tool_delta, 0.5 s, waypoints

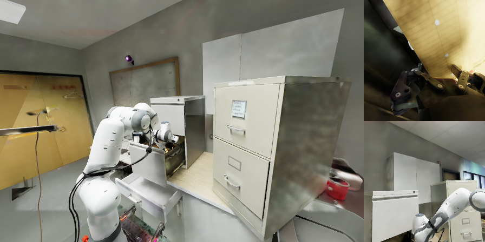R -122 573 1065, 8 98 20, -49 -14 86, 88. Camera 734, -1 23 97, 100 5 0

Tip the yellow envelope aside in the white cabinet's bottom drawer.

R508514503493498501499
